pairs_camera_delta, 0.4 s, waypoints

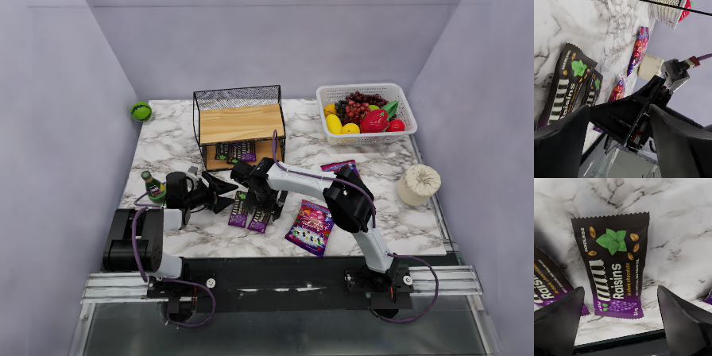R -12 119 1002, 7 37 93, 94 28 -18, 75. L -118 50 985, 72 -31 63, 24 -74 -63, 62. Camera 954, 0 -51 -86

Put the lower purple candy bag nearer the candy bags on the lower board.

R: position x=-6 y=+11 z=+22 rotation rx=+0.4 ry=-0.6 rz=+0.2 grip=-1 | L: position x=+0 y=-3 z=-1 rotation rx=+0.3 ry=+0.0 rz=-0.1 grip=+1
